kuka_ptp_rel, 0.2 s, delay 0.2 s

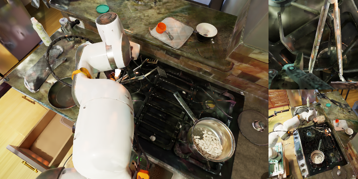R joints 9 35 22 -77 -25 115 67, 697 279 352, 17 -11 -98, 52 86 0, 88. Camera 319 41 987, 42 21 -88, 49 -87 3

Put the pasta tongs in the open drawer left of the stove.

PTP_REL {A1 -0.19, A2 1.40, A3 -0.57, A4 -1.50, A5 -0.66, A6 2.83, A7 0.50}
GRIP(88.3)
